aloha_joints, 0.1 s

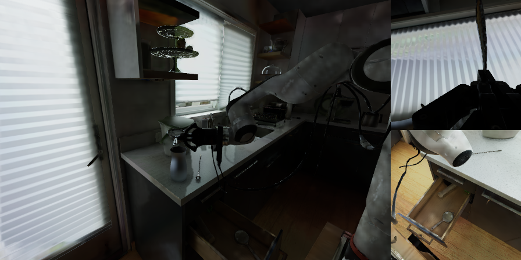R joints -2 4 11 -129 115 112 -41, 602 287 246, 41 91 2, 13 -8 99, 3. Camera 56 608 466, 76 -58 -28, -60 -80 2
[-0.043, 0.068, 0.190, -2.254, 2.001, 1.957, -0.713, 0.04]

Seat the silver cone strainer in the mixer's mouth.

[-0.042, 0.063, 0.195, -2.273, 2.030, 1.961, -0.748, 0.00]
